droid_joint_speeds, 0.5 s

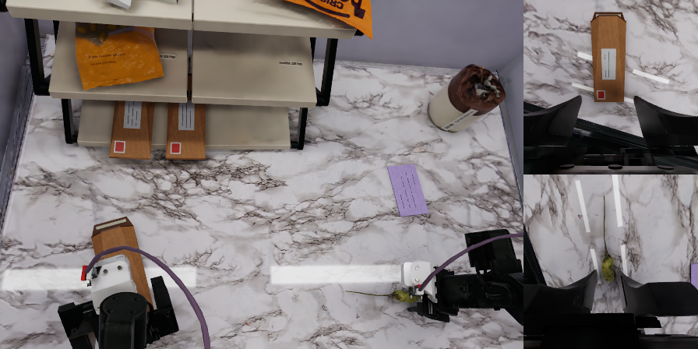R joints 5 80 35 -37 -34 -76, 208 -219 26, 6 57 -82, 99 -12 -1, 41. L joints -4 37 21 -35 -12 -17, 187 323 68, 62 18 -76, 29 -96 1, 103. Camera 144 210 858, 35 -15 -92, -3 -99 15

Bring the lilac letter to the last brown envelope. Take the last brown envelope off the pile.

[0.00, -0.05, 0.05, -0.14, 0.00, 0.00, 0.60, 0.01, -0.01, -0.02, 0.02, 0.00, 0.00, 0.01]
